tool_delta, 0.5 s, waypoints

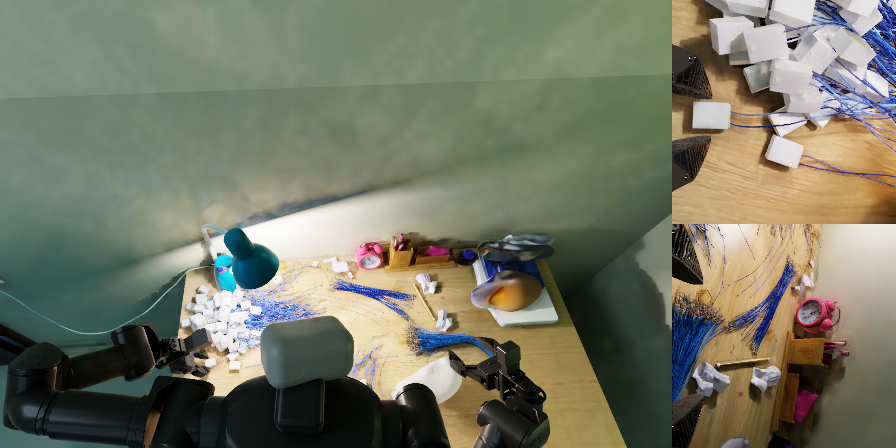R 401 1167 371, -33 58 74, 92 2 39, 92. L -384 1364 358, 32 94 12, 37 0 -93, 33. Camera 1388, 2 83 56, 100 -3 0

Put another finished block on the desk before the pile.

L500499511500500500467
